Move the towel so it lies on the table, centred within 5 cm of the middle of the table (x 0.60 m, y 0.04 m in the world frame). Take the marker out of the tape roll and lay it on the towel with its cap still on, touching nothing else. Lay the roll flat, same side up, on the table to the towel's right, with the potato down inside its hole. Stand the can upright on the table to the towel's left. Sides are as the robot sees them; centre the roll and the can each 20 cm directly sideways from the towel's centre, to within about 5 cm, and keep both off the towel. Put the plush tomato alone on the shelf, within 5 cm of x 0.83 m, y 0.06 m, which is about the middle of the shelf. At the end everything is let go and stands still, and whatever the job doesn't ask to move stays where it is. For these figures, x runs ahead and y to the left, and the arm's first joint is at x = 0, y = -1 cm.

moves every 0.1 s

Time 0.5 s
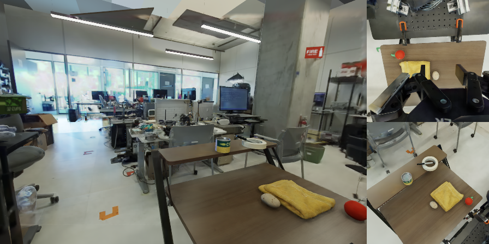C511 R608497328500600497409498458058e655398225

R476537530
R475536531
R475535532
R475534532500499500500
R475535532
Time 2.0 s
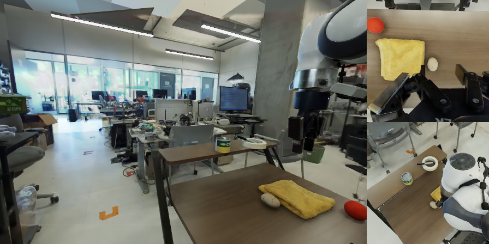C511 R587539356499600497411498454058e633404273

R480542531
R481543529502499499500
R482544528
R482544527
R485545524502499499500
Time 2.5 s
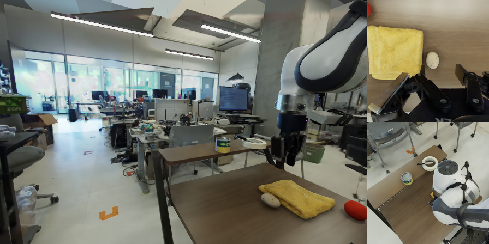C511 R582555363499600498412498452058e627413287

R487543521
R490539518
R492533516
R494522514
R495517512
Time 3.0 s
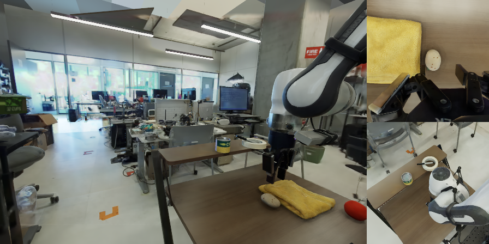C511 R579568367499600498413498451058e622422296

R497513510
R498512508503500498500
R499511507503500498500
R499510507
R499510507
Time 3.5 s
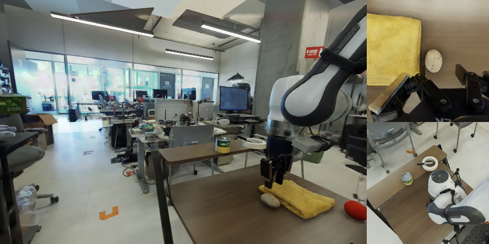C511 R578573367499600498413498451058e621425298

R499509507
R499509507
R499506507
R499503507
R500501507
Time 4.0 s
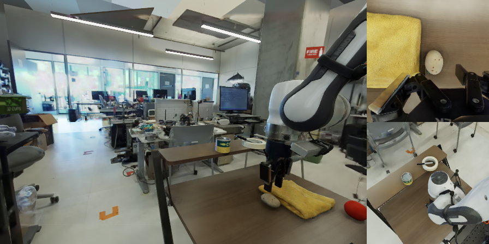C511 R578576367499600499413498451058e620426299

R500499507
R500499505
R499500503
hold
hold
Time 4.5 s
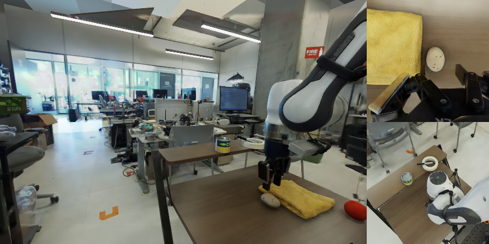C511 R578575369500600500413500451058e619427299

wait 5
R500510499
R500519499
R500526499
R499524500
R499522501
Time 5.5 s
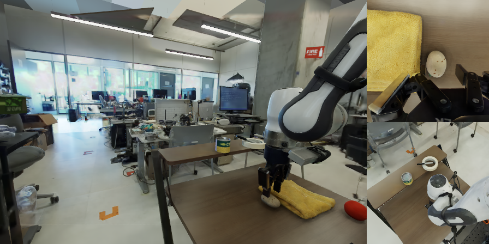C511 R578582368500600500413500451058e618430301

R499517502
R499514502
R499512502
R499508502
R499508502
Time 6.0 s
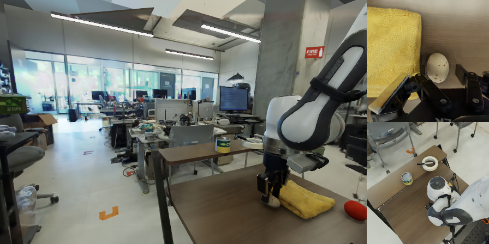C511 R578587368500600500413500451058e617434304

R499508501
R499509501
R499508501
R500506501
R500503501
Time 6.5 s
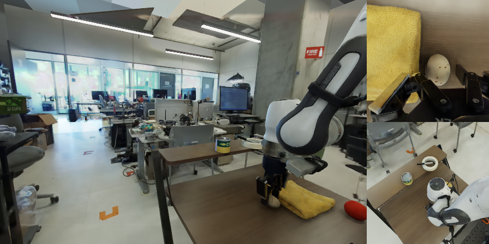C511 R578589369500600500413500451058e616436305

hold
hold
hold
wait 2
R500500500500500500460
R500500500500500500460
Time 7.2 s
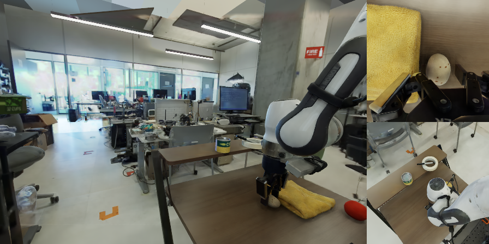C511 R578590369500600500413500451051e616436305

R500500500499500500460
R500500499499500500460
R500500499499500500463
R500500499499500500468
R500500499499500500468
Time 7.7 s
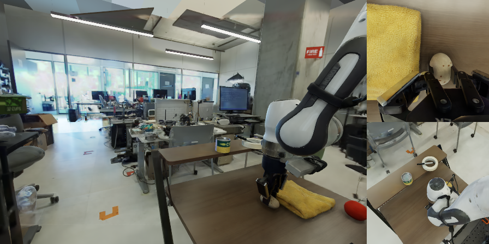C511 R578589369500600500413500451033e616436304

R500500499499500500468
R500488499
R501476498
R512460489499502500490
R524447479499503500490
R536450468499503500490
R544458460499504500490
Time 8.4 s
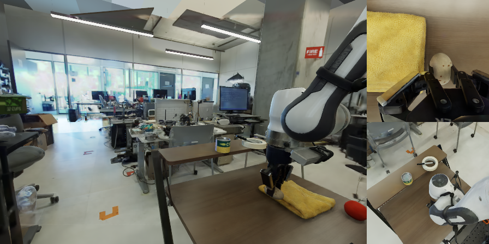C511 R582580368501600501412501453033e619429301

R548467455499503500490
R536477463
R534483465501502501490
R535487465
R540489463501501502490
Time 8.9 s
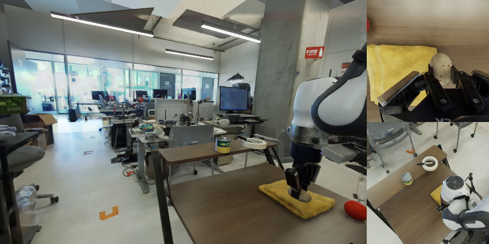C511 R595575357502600499410501457033e625419294

R532490470
R532496471501500502490
R531503472502501502490
R532509470
R526507475
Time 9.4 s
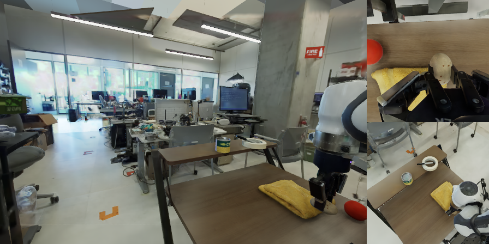C511 R606578348501600499409501460033e628417293

R519511482
R512513488501500501490
R509516492
R508518494
R507517495
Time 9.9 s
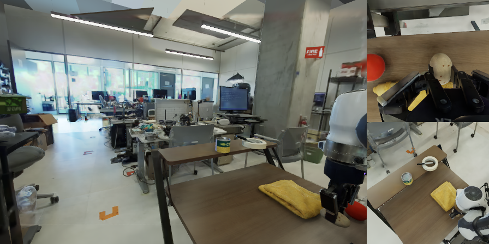C511 R610583344501600499408501460033e629419296

R506512497
R504510499
R503508501
R502508502
R502509502
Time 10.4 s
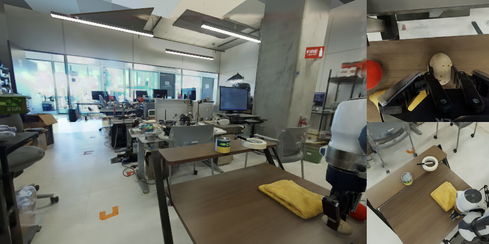C511 R610587343501600499408501461033e628422298

R502509503
R502506503
R502503503
R502501503
R502500503
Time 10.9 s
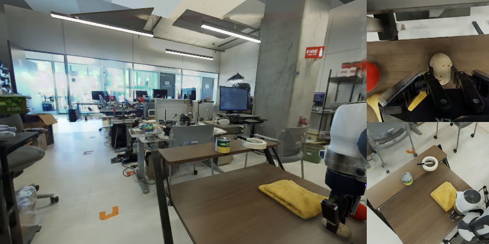C511 R610589343501600499408501461033e627424300

R503499502
R503499501
R502500500
R502500498
R501500498
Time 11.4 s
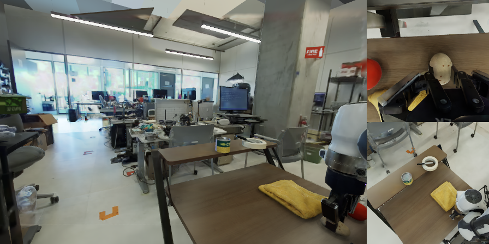C511 R611589344501600500409501459033e627424300

R500499497
R500499497
R499499497
R499499498
R499498498
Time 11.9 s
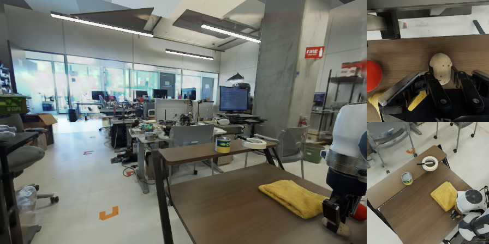C511 R611589344500600500408500460033e627424300

R498498499
R498498499
R499498499
R499498500
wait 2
R500498500501501500522
R500498500500501500522
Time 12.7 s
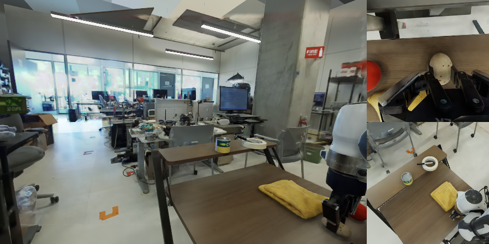C511 R611589344500600500408500460036e627424300

R500498500500501500522
R500498500500500500515
R500487500500500500507
R500475499
R492470509
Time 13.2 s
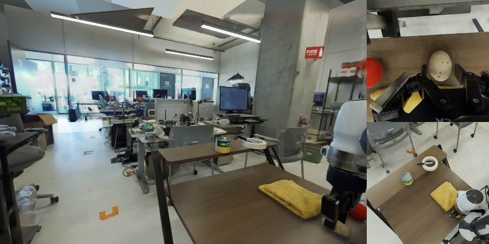C511 R610586345500600501408500460054e628422298

R485468519
R480471525
R475480532
R472488537
R469494540
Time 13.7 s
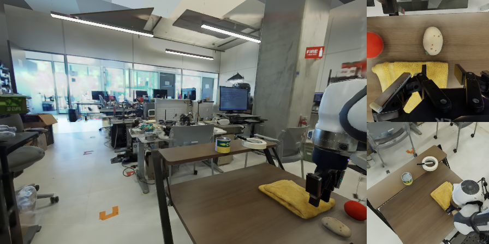C511 R603575354499600502409500459054e629417293

R476500532
R475508534
R475514536
R473518539
R477518534
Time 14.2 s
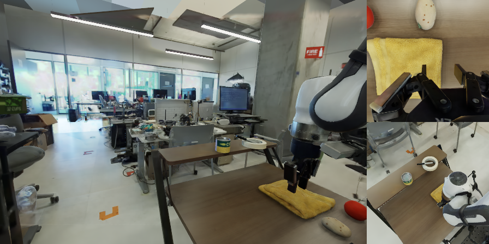C511 R594573364499600502409500459054e626420296

R482526527498501499500
R487530521
R490533517
R492531514
R493528513
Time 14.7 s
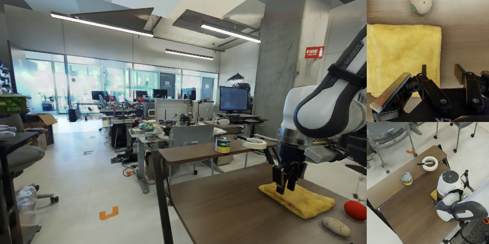C511 R590580369499600501409499458054e623427301

R494522511
R495520510
R496519508
R497520507
R498521506
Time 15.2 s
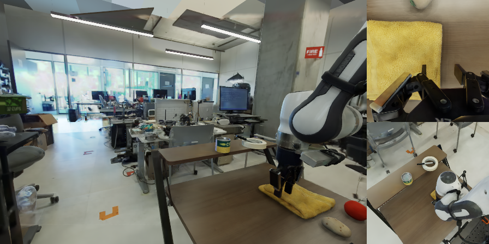C511 R590583370499600500409499458054e622430303

R498520507
R498518507
R498515508
R498513508
R498512508
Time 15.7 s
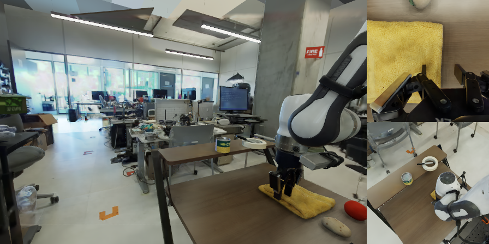C511 R590585370499600500409499458054e622432304

R498511507
R498510506
R499508505
R500505503
R501503502
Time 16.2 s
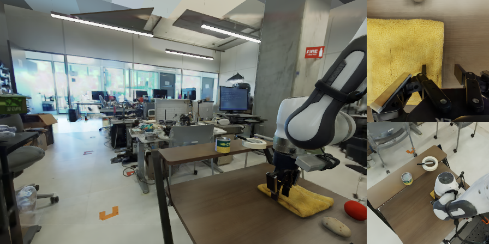C511 R589587372499600500409499460054e621434305

R502503500
R502502499
R502502499
R502502499
R502501499
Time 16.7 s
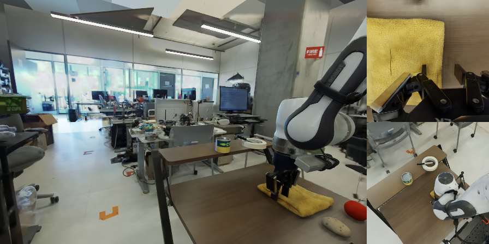C511 R589588372500600500409500460054e621434305

R502501499
R502501498
R502501498
R502501498
R502501498
R502500498
R501500498
R501500499500500500460
R501500499500499500460
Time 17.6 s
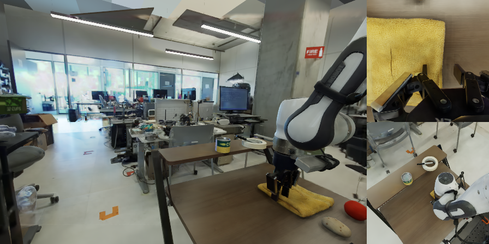C511 R589588373500600500409500460047e621434306

R501500498500499500460
R497500497499499500460
R494500496499499501468
R496501496499500500474
R500502496499500500486
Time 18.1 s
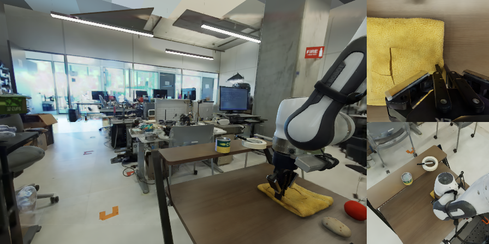C511 R589588373500600501409500459009e620434305

R501501497499500500491
R501501497499500500491
R501501497499500500491
R501501497
R501501497
R501501497
R501501497
R501501497
R501501497
R501501497
R487497494
R473492491
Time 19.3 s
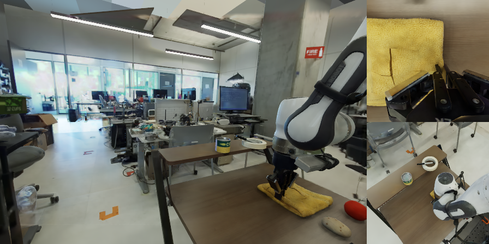C511 R588588373500600501409500459009e620434305

R464489488
R452489486
R447490485499499500491
R449491489
R461491495
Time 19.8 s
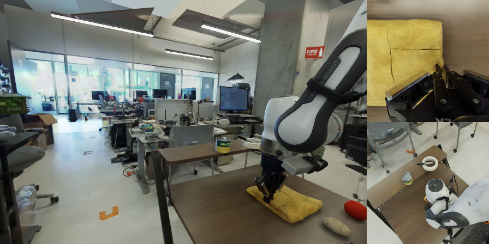C511 R574587366500600500409500458009e614434302

R468491499499499500491
R473491502
R474492502
R475492502
R476492501
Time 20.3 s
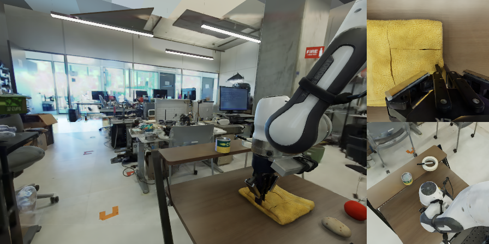C511 R567587365500600500410500457009e610436301

R478492501
R479492501
R480492501
R481492501
R482492501
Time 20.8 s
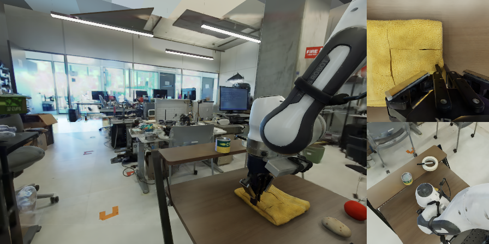C511 R563587364500600500410500457009e608437301

R485492501
R487492501
R489492502
R490492502
R490492502
